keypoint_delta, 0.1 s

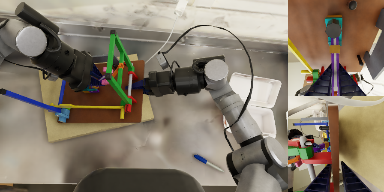R 52 740 278, -92 39 4, 39 92 -3, 25. L -37 713 287, 60 80 -5, 7 1 100, 15. Camera 878, 13 94 32, 99 -14 0

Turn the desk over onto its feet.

R495502500498496501502504500 L500500500499500485501500515
